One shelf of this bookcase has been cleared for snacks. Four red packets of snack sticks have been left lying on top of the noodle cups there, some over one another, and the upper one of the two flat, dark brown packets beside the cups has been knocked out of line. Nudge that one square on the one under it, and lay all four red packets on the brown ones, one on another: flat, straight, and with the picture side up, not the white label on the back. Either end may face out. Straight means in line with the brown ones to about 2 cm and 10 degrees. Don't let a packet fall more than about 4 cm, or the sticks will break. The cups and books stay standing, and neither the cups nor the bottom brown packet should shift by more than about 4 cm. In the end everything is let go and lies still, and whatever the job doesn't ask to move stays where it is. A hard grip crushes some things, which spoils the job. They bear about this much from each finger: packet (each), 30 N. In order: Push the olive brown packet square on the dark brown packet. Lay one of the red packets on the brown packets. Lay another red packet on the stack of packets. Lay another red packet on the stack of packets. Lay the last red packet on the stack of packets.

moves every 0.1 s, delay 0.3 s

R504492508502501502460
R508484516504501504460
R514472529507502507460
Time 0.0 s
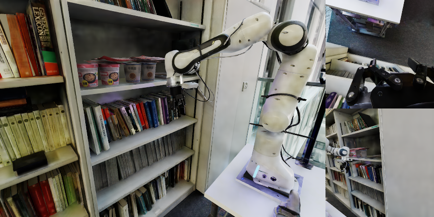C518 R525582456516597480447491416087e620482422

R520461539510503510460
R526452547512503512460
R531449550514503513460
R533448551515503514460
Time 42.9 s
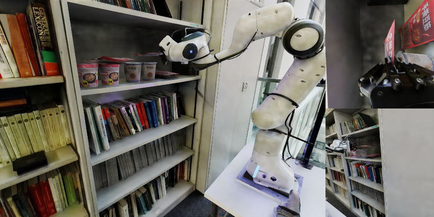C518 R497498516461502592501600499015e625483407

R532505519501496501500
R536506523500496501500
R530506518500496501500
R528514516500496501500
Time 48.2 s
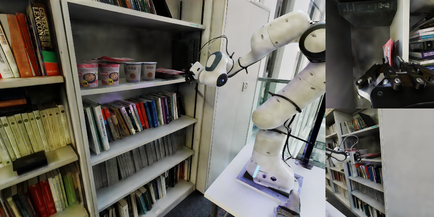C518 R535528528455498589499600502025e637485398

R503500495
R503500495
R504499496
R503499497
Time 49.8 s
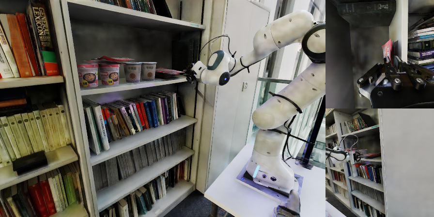C518 R537527527454500589500600500021e639486397

R494500507500501500484
R487500514500501500487
R480500521
R471499530
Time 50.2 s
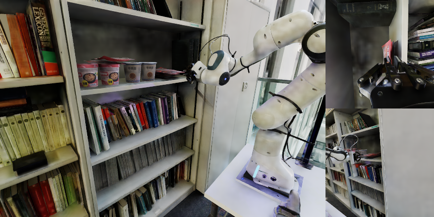C518 R537527527454500589500600500014e639485397

R465500536
R463501537
R463502537
R469501530
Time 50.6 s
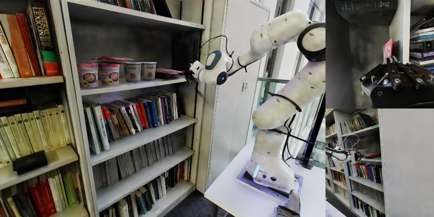C518 R534527530454500589501600500005e636484401

R475500524
R483499516
R489498510
R497498498
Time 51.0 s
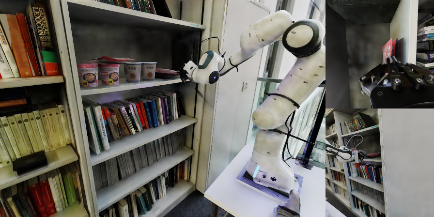C518 R526528538454501589501600500005e630482410

R504497487
R510494473
R517491462499502501494e526506465
R519490461499502501514e528508463
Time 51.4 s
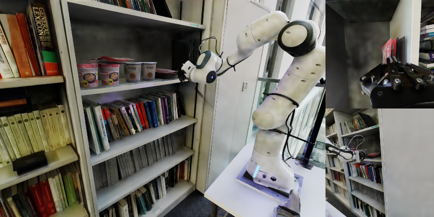C518 R524528540454501589501600500005e629482412

R510488457
R500488457498503501500
R491489456498503501494
R482490456498502500528
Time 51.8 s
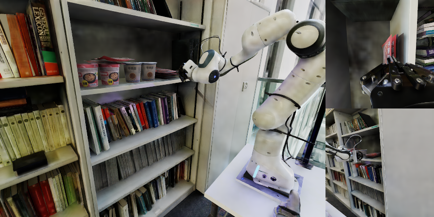C518 R525526532454501589502600500007e632483407

R479491457499502500530
R478491460499502500536
R477491462499503500526
R476490465499503500517
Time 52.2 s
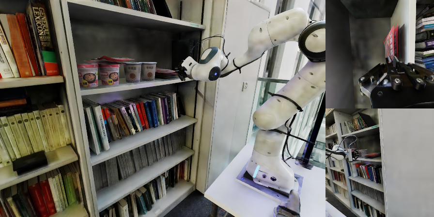C518 R521522519455502589501600498016e636485399

R475488466500503500508
R472487467500503500500
R471486468500504501500
R470487468500504501500e494497506
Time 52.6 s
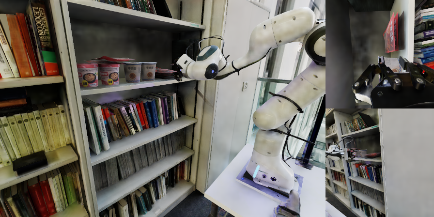C518 R513520506455504589502600496048e637486395

R468488468499503501500e492496510
R466490469498503500500
R465492471498503500500
R464493471498503500500
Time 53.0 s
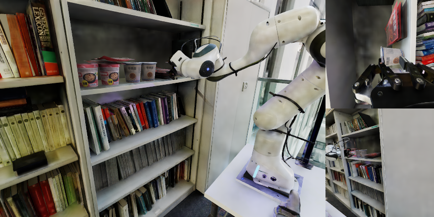C518 R505516495455503589502600497048e636487393

R463494471497504500500
R463494470497504499500
R462494470497504499500
R462494470496503499500
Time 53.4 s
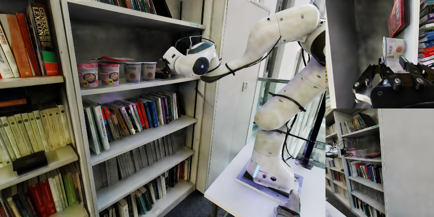C518 R496512484455503589502600498048e635486395

R463495470496503499500
R463495470496503499500
R463495470496504499500
R462496470495504499500
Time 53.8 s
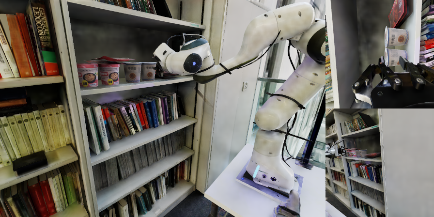C518 R487509473456503590502600498048e630485398

R462496470494504499500
R462497470494503499500
R462497471494503499500
R461496471494503499500
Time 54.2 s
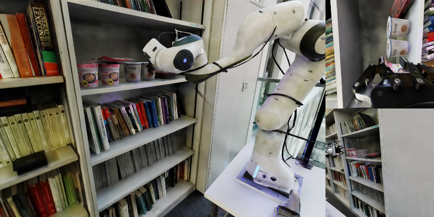C518 R477505462456502590502600499048e623484403

R460495471495503499500
R459495472494503499500
R459496473494503499500
R460498477493503499500
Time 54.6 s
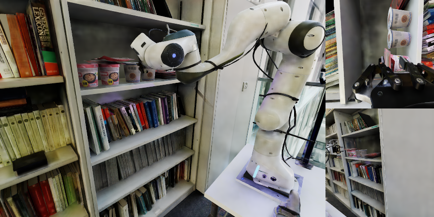C518 R469503451457503590503600498048e614484411

R464501481493503499500
R471503488494503498500
R476503491495503498500
R481502493495503498500
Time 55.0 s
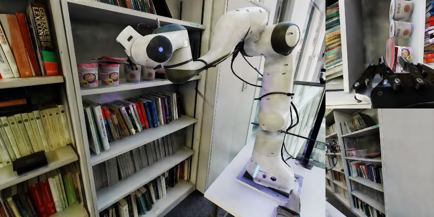C518 R459499440457503590502600498048e600487421

R484501495496503499500
R487500496497503499500
R488500498497504499500
R490501499497504499500
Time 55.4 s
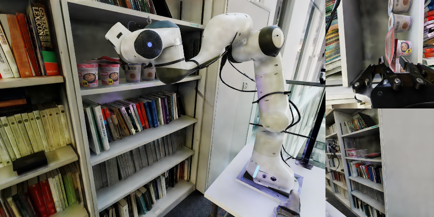C518 R453499435457506590503600495048e591491424

R490502500497504499500
R491502500498503499500
R492502502498503499500
R494502504498503499500
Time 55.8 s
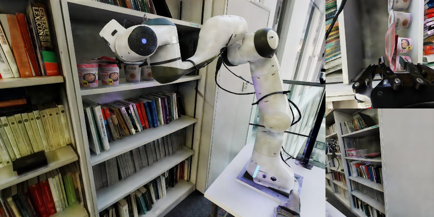C518 R450498432457506590503600494048e586493424

R496502506498504499500
R498503507498504499500
R499503507498504499500
R499503506498503499500
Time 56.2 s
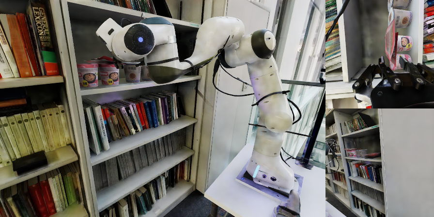C518 R448498430457507590503600494048e584495424

R499503506499503499500
R499503505499503499500
R498502504
R499501502
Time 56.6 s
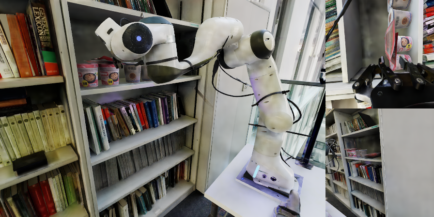C518 R448498431458507591503600493048e583496424

hold
hold
hold
hold
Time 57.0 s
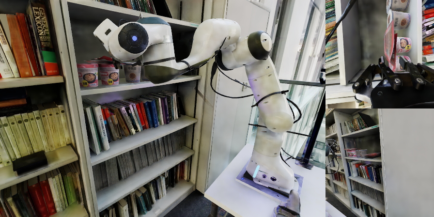C518 R447499432460509591504600492048e581497424

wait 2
R501504504502502501500
R502510508504505502500
R501518515506508502500
R499526521507511503500
R494524527505509504500
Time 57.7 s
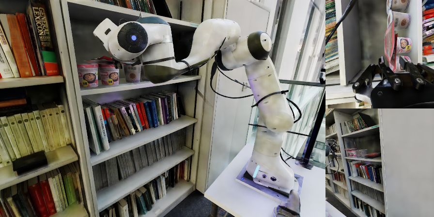C518 R448498432462508592503600493048e581497424

R490519531503506504500
R488510533500503504500
R489503534499501504500
R489500531498499504500
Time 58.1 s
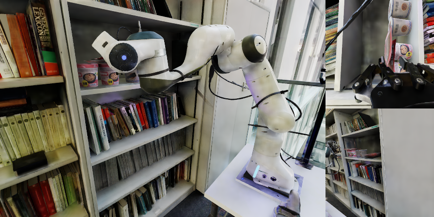C518 R448504439470501595503600500048e577500424

R487501529498498503500
R487502524498497503500
R488502520499497503500
R490503512499497502478
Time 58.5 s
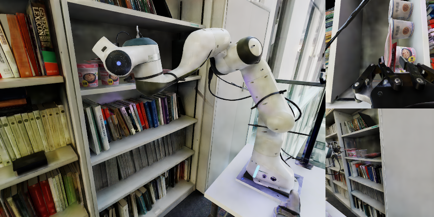C518 R446505448474499597502600502048e575502426

R491503507498497502478
R492504503498497502481
R492503502498497502491
R492504502498497502500
